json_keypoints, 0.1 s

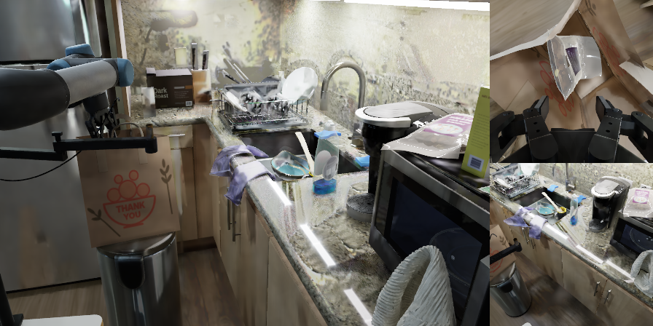R 853 -81 150, -1 -17 -99, 95 -31 4, 58. Camera -424 -395 601, 91 -9 -39, -10 -99 0
{"arm": {"points": [854.4, -60.5, 267.9, 816.4, -68.8, 147.9, 890.5, -92.6, 151.4]}}

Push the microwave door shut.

{"arm": {"points": [841.9, -54.4, 356.6, 807.0, -79.3, 237.9, 884.9, -84.3, 241.7]}}
